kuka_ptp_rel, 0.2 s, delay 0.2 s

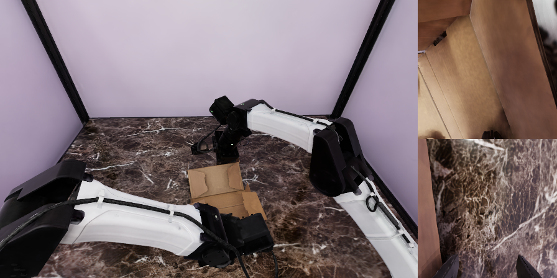R joints 42 149 137 -57 -5 -63, 453 -27 31, 23 29 -93, 95 16 28, 56. L joints -77 127 87 -33 -34 31, 194 -36 14, 60 -12 -79, -77 19 -61, 0. Camera -87 1 580, 76 0 -65, 0 -100 -1

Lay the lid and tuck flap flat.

R: PTP_REL {A1 -0.13, A2 0.08, A3 0.27, A4 -0.26, A5 -0.16, A6 0.07}
R: GRIP(56.4)
L: PTP_REL {A1 0.06, A2 0.05, A3 0.08, A4 0.01, A5 0.02, A6 0.08}
